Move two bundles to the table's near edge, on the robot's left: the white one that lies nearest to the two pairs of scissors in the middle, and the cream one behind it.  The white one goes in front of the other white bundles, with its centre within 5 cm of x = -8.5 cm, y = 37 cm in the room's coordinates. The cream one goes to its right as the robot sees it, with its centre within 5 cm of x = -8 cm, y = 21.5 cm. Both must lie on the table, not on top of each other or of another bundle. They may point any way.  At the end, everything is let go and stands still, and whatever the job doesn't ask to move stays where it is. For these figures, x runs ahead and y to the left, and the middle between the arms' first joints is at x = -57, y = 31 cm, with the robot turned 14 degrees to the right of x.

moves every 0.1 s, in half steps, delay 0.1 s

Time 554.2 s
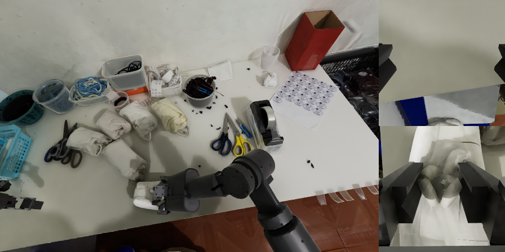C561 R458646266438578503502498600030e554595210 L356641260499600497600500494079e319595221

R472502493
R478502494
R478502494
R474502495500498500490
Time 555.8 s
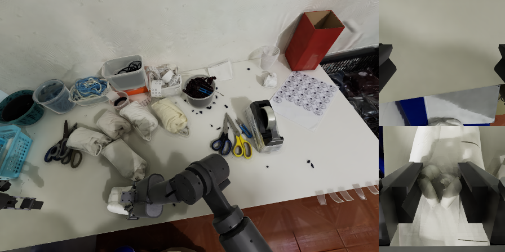C561 R437646263437578501500498600030e538592211 L356641261499600497600500494079e317594221

R474502502500502500490
R476502501
R476502501500504500490
R474500502
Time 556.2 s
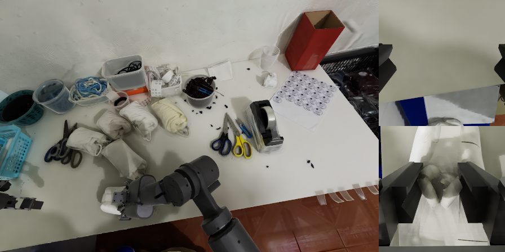C561 R430646263436577502502498600030e533591211 L356641261499600497600500494079e317594221

R472502503
R475502503500502500490
R476502505
R475502503500504500490e487484502
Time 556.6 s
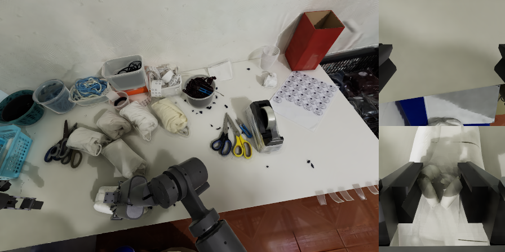C561 R425646263436577503503499600030e528589211 L356641261499600497600500494079e317594221

R472500503e487484502
R476500505
R475500503501502502490 L500492503503502500500
R474500505 L500484507504502499500
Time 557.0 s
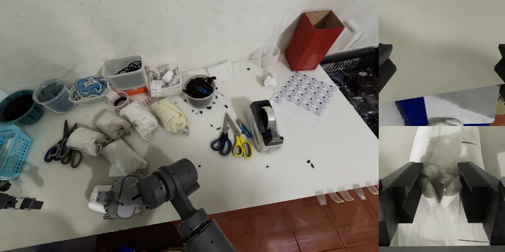C561 R419646264436577504505498600030e524586211 L356641261499600498600500494079e317594221

R472500503500502500490 L500480507506502498500
R475500503 L501482504
R488500501500502500514 L500482507506502501500
R497498500500502500511 L502478509507504500500
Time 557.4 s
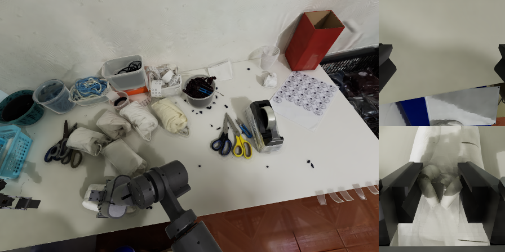C561 R414645265435576505506498600030e519583210 L357637262500600502600500492079e317592222

R500500500500500500510 L500478507506504498500
L499486506
R506490501500500500511 L499484506504502499500
R510478500500500500511 L500478507507502500500
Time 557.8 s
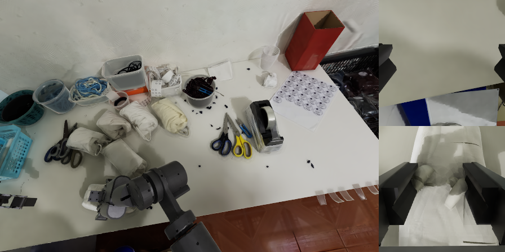C561 R415645264436577505506499600041e520583210 L357633263501600506600500490079e316590223

R510476500500500500508 L502476509507502500500
R510476500500500500530 L500478507507502500500e487482502
R510474500500500500529e521488512 L500480507507502500500e486482501
R510472500500500500521e521486512 L499482508506504501500
